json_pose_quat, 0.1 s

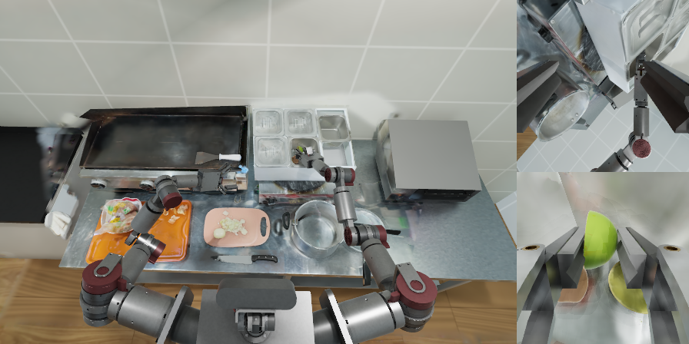R 789 -212 248, 79 21 -57, 26 -97 0, 26. L 549 97 348, 43 -71 -56, 64 -20 74, 69. Camera -109 -4 1399, 55 1 -83, 3 -100 1
{"right": {"position": [0.789, -0.212, 0.248], "rotation": [0.061, -0.879, -0.114, -0.459], "gripper": 0.026}, "left": {"position": [0.549, 0.097, 0.348], "rotation": [0.469, 0.774, 0.426, 0.020], "gripper": 0.069}}

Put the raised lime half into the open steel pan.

{"right": {"position": [0.792, -0.211, 0.237], "rotation": [0.059, -0.883, -0.116, -0.451], "gripper": 0.023}, "left": {"rotation": [0.468, 0.774, 0.426, 0.021], "gripper": 0.070}}
